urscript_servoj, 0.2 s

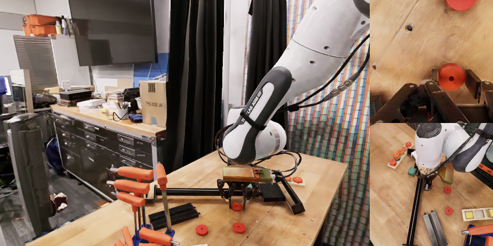R joints -10 14 -3 -139 2 154 37, 485 -116 14, 0 0 -100, 78 63 0, 36. Camera 153 463 475, 68 -69 -25, -72 -70 -2
servoj([-0.1698, 0.2504, -0.0598, -2.4201, 0.0269, 2.6921, 0.6436])
rq_move(141)

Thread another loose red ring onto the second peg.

servoj([-0.1683, 0.2259, -0.0612, -2.4242, 0.0233, 2.6714, 0.6468])
rq_move(255)
